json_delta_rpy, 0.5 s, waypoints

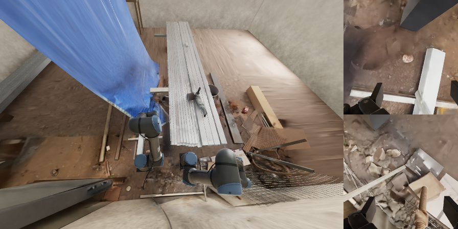R -125 -481 386, 22 5 -97, 72 -68 13, 88. L 271 160 400, -33 20 -92, -26 92 29, 88. Camera -118 -8 1564, 51 -6 -86, -5 -100 4

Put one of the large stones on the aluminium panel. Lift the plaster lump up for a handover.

{"right": {"position": {"x": -31.9, "y": 82.2, "z": -66.7}, "rotation": {"roll": -9.9, "pitch": 5.5, "yaw": 12.3}}, "left": {"position": {"x": 0.2, "y": -0.1, "z": 0.0}, "rotation": {"roll": 0.1, "pitch": 0.0, "yaw": 0.0}}}
